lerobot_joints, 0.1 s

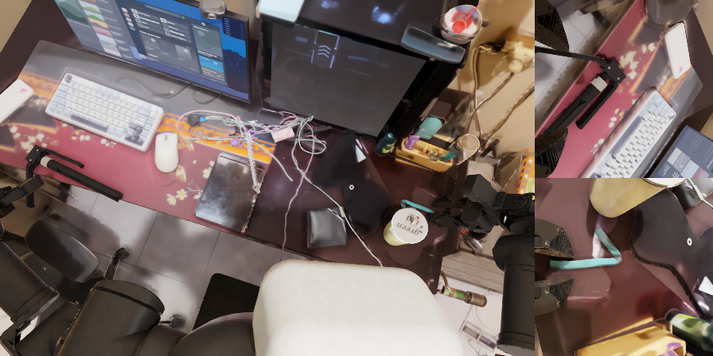R joints -23 -29 12 -67 26 4 78, 474 -280 9, 11 49 -87, 98 -20 1, 25. L joints 8 25 69 -87 -10 63 -63, 218 727 93, 67 13 -73, 49 -82 31, 92. Camera 104 65 1052, 30 9 -95, 30 -95 0
{"right_j1.pos": -22.6, "right_j2.pos": -28.8, "right_j3.pos": 11.8, "right_j4.pos": -66.8, "right_j5.pos": 26.5, "right_j6.pos": 4.1, "right_j7.pos": 78.1, "right_grip.pos": 27, "left_j1.pos": 7.7, "left_j2.pos": 25.5, "left_j3.pos": 69.2, "left_j4.pos": -86.6, "left_j5.pos": -10.0, "left_j6.pos": 63.3, "left_j7.pos": -62.7, "left_grip.pos": 100}

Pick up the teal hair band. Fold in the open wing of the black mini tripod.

{"right_j1.pos": -22.6, "right_j2.pos": -28.8, "right_j3.pos": 11.8, "right_j4.pos": -66.9, "right_j5.pos": 26.6, "right_j6.pos": 4.1, "right_j7.pos": 78.1, "right_grip.pos": 26, "left_j1.pos": 7.7, "left_j2.pos": 25.4, "left_j3.pos": 69.4, "left_j4.pos": -85.2, "left_j5.pos": -9.9, "left_j6.pos": 61.9, "left_j7.pos": -62.5, "left_grip.pos": 100}
